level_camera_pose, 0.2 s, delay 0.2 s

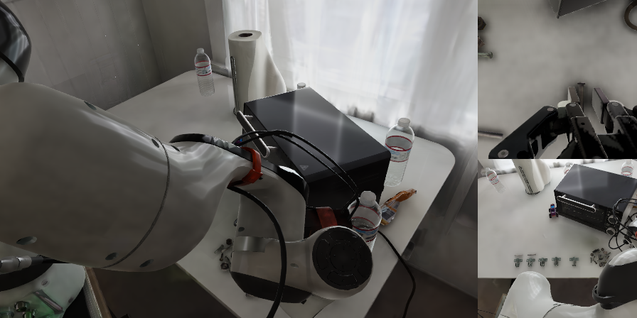R 95 632 381, 2 88 47, 100 0 -3, 23. Camera 647, -5 62 78, 100 9 0
R524658345502588547600500497023

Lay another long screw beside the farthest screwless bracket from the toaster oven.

R523657345502588547600500497000
